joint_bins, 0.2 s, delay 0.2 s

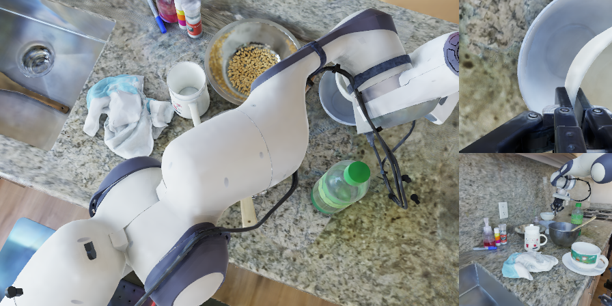R joints -21 59 -25 -51 35 111 14, 707 -404 309, 19 12 -97, 85 48 22, 7. Camera 256 -247 1145, 26 10 -96, 36 -93 0

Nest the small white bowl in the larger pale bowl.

129 132 129 124 130 136 125 0
